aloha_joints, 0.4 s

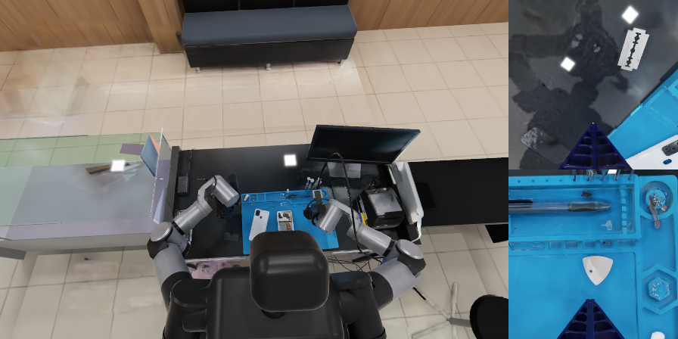R joints -29 -60 42 -116 -38 71 -35, 368 -257 45, 39 1 -92, 1 -100 0, 2. L joints -53 38 -46 -86 58 92 1, 380 144 54, 0 1 -100, 63 -78 -1, 1. Camera 30 36 1225, 45 -1 -89, -5 -100 -1
[-0.926, 0.665, -0.805, -1.510, 1.019, 1.606, 0.024, 0.01, -0.499, -1.049, 0.740, -2.022, -0.667, 1.243, -0.603, 0.02]

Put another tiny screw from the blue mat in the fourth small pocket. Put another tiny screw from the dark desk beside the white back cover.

[-1.039, 0.422, -0.967, -1.516, 0.969, 1.640, 0.126, 0.00, -0.384, -1.019, 0.736, -1.969, -0.364, 1.026, -0.536, 0.00]
